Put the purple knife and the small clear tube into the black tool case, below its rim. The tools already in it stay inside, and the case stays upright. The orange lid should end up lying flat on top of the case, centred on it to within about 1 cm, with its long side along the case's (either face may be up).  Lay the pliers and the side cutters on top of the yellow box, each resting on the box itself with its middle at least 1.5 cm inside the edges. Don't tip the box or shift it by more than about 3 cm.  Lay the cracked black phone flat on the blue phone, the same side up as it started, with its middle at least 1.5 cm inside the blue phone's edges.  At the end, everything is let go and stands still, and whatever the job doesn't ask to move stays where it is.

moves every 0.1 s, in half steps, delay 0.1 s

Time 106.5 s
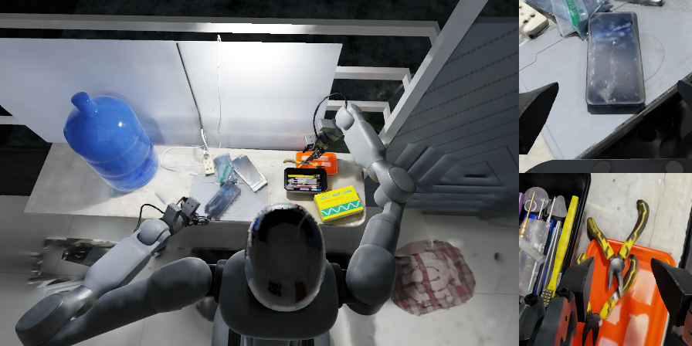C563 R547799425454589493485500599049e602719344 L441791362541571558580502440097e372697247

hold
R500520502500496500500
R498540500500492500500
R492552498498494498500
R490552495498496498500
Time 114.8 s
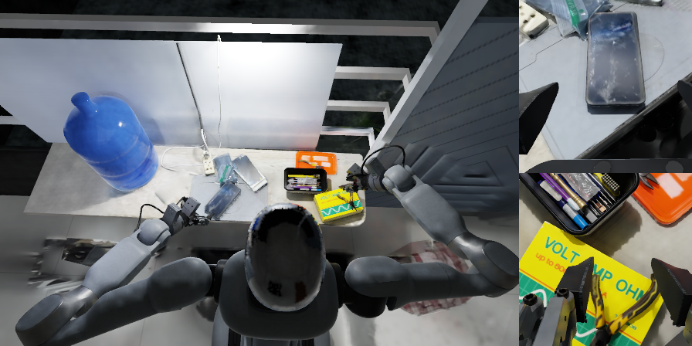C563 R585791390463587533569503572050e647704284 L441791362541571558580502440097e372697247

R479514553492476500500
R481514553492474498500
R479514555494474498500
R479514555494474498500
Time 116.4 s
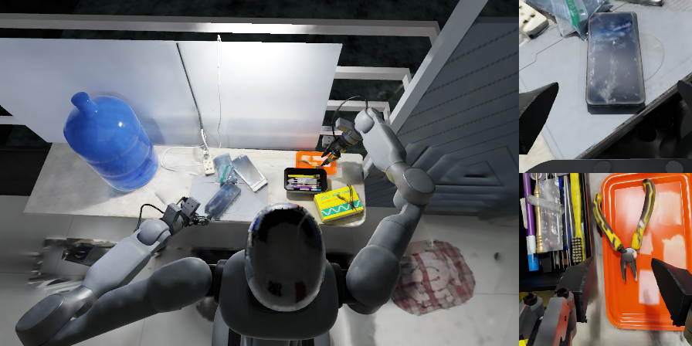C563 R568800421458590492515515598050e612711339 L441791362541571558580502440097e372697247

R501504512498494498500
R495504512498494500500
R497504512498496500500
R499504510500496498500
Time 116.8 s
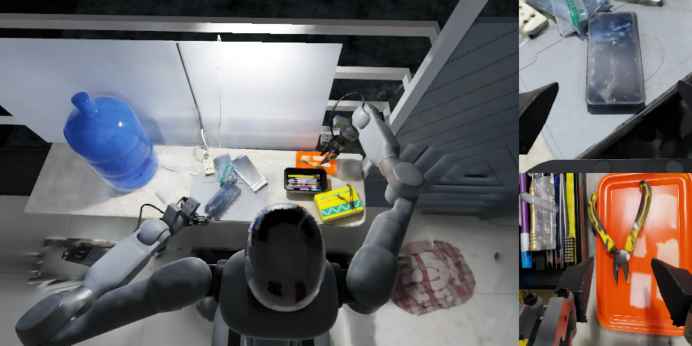C563 R567800423459590489511517598050e607710344 L441791362541571558580502440097e372697247

R502502506e485488511
Re492488508
R506500500
hold
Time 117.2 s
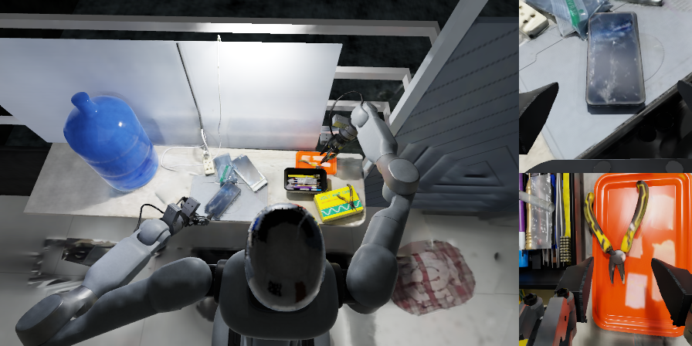C563 R567801424460591489510517598050e604709345 L441791362541571558580502440097e372697247

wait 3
R496520498498498502500
R492538494496496502500
R489550489
R489548489
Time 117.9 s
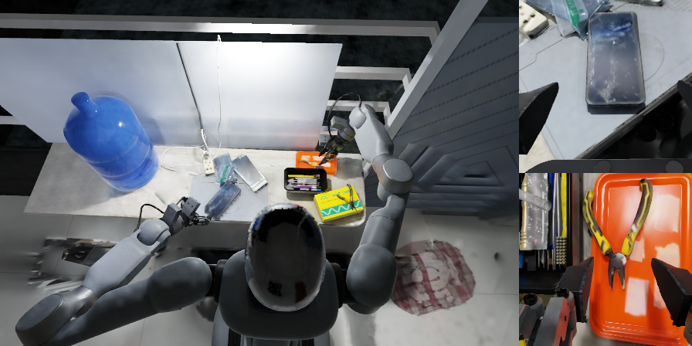C563 R565806423459590487508518598050e601712346 L441791362541571558580502440097e372697247

R488542491
R484538491
R484530493e482508507
R488526493e484504507
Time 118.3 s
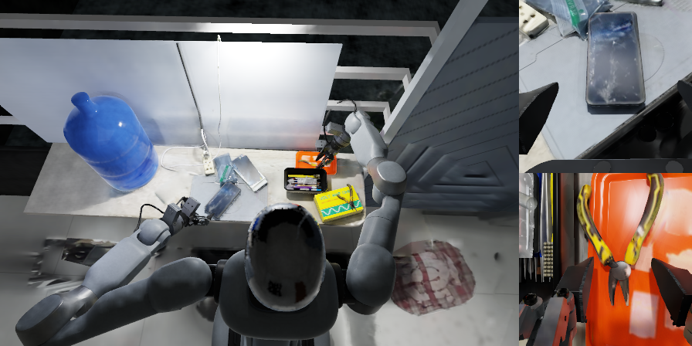C563 R562813422458590487508518598050e598715347 L441791362541571558580502440097e372697247

R500516496498498496460
R502506500498500498460
R500502500500500500460
R502502498500500500466
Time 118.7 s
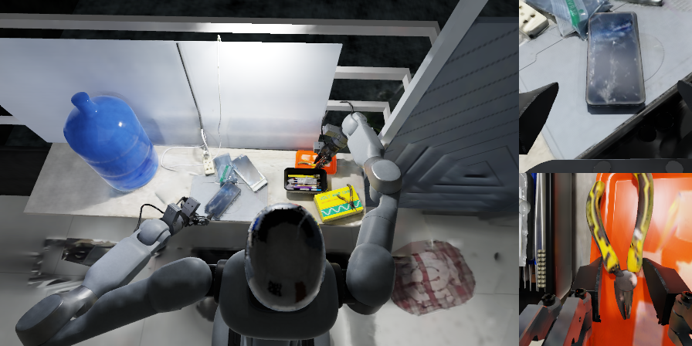C563 R562815422459590486508519598035e597715348 L441791362541571558580502440097e372697247

R502502498500500500466
R500502498500500500466
R502484508
R501464518
R503430516502506498490
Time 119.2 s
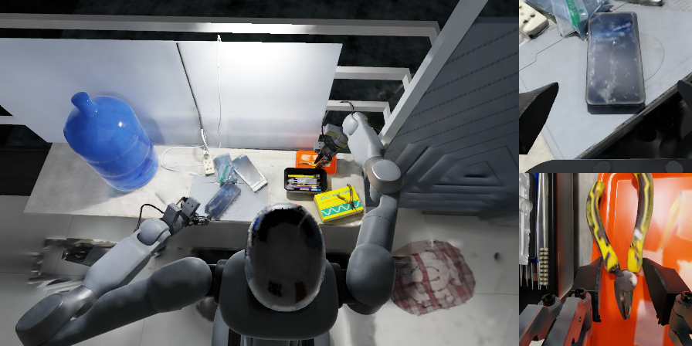C563 R562813422459590485508519598035e600713347 L441791362541571558580502440097e372697247

R504408504502512498490
R506418470502520500490
R497438448504528500490
R496454434502526500490
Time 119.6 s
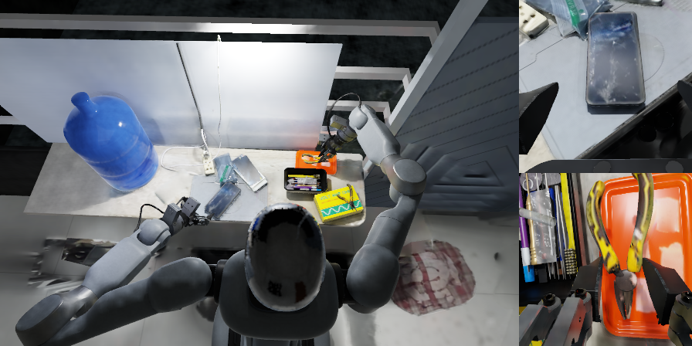C563 R566799420460592494526517595035e613705340 L441791362541571558580502440097e372697247

R487452439502522500490
R484468465502510500490
R489484485
R492496500
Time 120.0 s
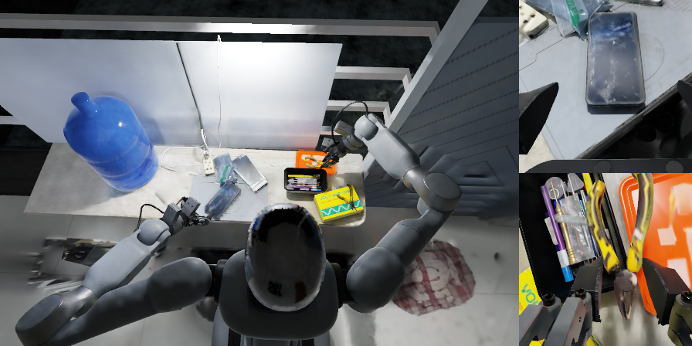C563 R565793412460592499535517592035e626701330 L441791362541571558580502440097e372697247

R498496502
R498496502
R498496502
R498496502
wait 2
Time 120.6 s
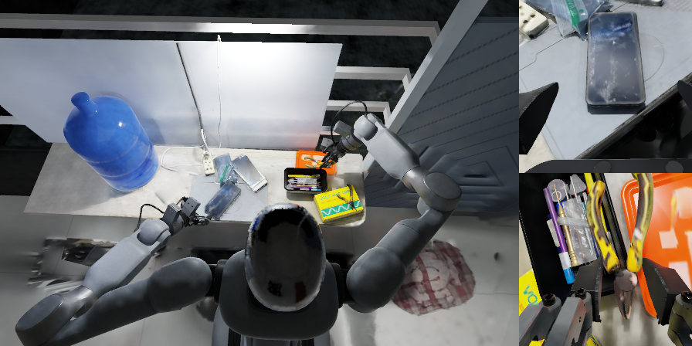C563 R565793412460592499535516592035e627701328 L441791362541571558580502440097e372697247

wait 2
R503502478500512500490
R508506458502524498490
R509510440502526498490
R499508436500524498490
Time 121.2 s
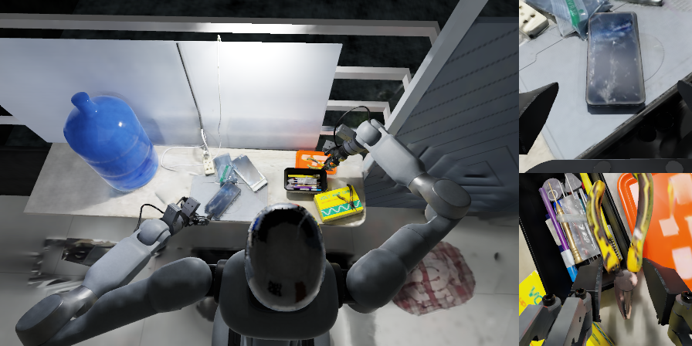C563 R568793406462592507549514586035e632699322 L441791362541571558580502440097e372697247

R497506438500524498490
R511512437500524494490
R516516433500526496490
R510514434500526496490
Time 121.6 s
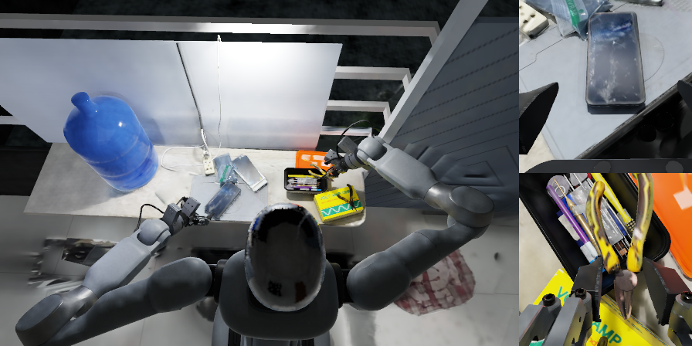C563 R569794396465592516566512574035e638690312 L441791362541571558580502440097e372697247

R507512436500526496490e520468457
R505510436500524498490
R507510438500524498490
R503510438500526498490
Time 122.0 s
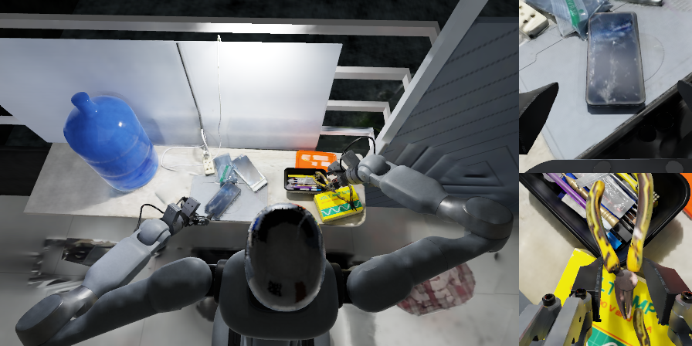C563 R572796385471593524580510560035e643686302 L441791362541571558580502440097e372697247

R501508438502526498490
R501508438502526500490e514498455
R501508440500526500490e510496458
R505510440500526498490
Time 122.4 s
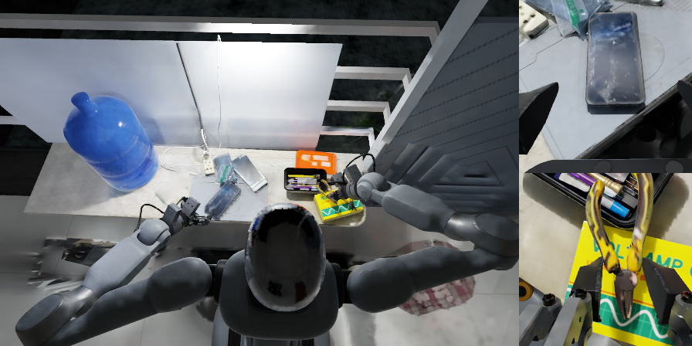C563 R574797374478593530590507542034e646687293 L441791362541571558580502440097e372697247

R503520448500522498490
R499530452500518500490
R500536472500510500490
R499538484
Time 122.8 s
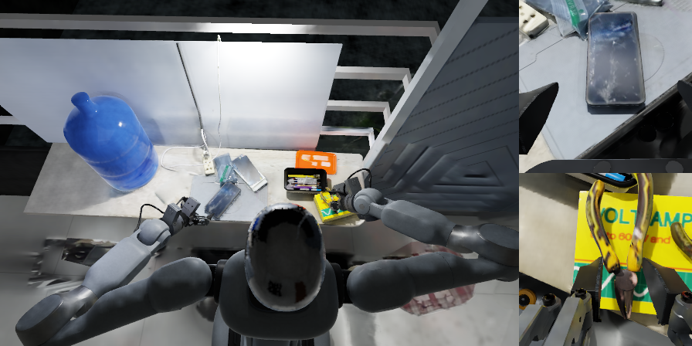C563 R574801367483592534595506530035e647689289 L441791362541571558580502440097e372697247

R500526492498500500520
R502514494498500500520
R502510494498500500518
R502504500500500500506
